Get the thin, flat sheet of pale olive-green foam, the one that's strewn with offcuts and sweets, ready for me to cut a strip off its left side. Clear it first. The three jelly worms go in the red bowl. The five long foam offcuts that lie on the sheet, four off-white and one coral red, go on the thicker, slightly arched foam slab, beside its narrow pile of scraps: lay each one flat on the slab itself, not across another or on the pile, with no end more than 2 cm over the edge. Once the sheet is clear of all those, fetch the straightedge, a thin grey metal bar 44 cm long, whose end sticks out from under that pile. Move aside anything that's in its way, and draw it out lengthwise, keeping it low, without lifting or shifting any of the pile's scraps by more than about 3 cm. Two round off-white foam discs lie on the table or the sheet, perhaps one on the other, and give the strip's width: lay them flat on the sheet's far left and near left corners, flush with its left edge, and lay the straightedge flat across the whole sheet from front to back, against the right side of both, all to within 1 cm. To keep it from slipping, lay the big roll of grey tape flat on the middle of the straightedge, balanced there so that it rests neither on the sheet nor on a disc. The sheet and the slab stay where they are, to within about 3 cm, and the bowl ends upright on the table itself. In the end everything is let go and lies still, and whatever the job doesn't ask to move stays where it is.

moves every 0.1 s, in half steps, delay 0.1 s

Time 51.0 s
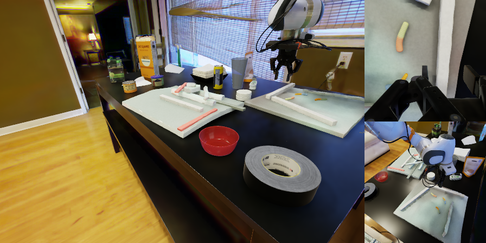C528 R620564468500600501437499577051e612441362

R495516512
R495514512
R496508511
R498502510
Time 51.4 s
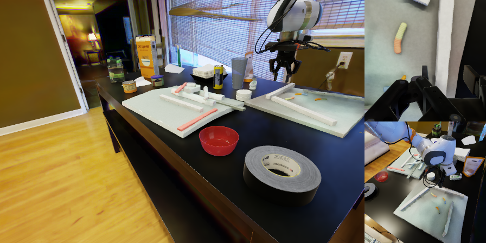C528 R620566469500600500437500577051e612443363

R498496505
R501494502
R502496499
R501498497
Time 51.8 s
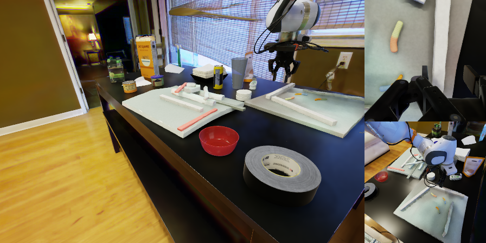C528 R620566470500600500437500577051e612445364

R502498495
R500498496
R500498496
R500498496
R500498496
R500498496
R500498496
R500498496
R500498496
R500498496
R500498496
R500498496
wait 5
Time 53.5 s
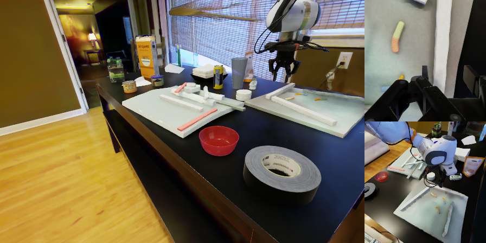C528 R620566470500600500437500577051e612445364

hold
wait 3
R503520505
R501540506
R502540508
